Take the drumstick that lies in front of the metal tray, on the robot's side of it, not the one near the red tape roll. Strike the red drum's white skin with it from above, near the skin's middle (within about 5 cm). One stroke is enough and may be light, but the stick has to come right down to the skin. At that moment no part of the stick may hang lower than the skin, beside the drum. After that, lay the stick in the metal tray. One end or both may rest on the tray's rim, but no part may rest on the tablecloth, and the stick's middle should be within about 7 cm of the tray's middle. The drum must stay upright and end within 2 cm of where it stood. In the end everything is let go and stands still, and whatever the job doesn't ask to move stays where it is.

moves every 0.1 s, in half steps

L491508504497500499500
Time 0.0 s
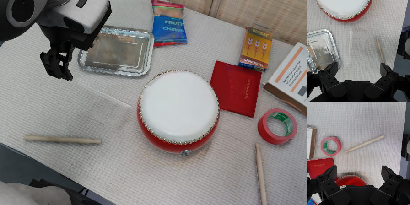C566 R578621280501600503457503410085e528538170 L460623330499600498461498408085e414538222

L483518505495498498500
L457544512487496495493
L433568516479496492493
L402600516472494486492
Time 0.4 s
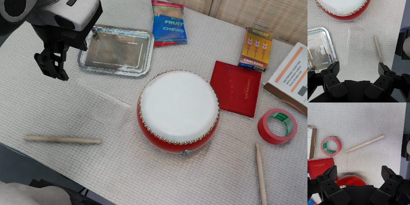C566 R578621280501600503457503410085e528538170 L454628331502600492463493407078e414537225

L384620514468492481500
L374630506469488474495
L374634495471486469500
L378632480476482465494
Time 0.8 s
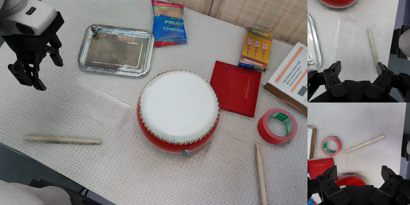C566 R578621280501600503457503410085e528538170 L435645331515596477468483407072e415533236

L384628467481480460500
L388626452488476457494
L392626442492474456500
L401624427500470454495
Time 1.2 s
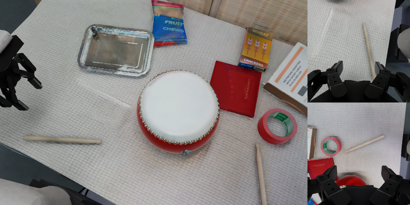C566 R578621280501600503457503410085e528538170 L418662323539588474476483405064e414531248

L408624417505468456500
L423612417508468462494
L437600418511470469500
L456576438507478480494
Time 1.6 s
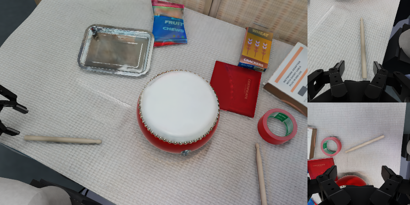C566 R578621280501600503457503410085e528538170 L407676312561578487490491401058e413532261

L470558454506484489500
L484538472502492495500
L492524486
L496514495
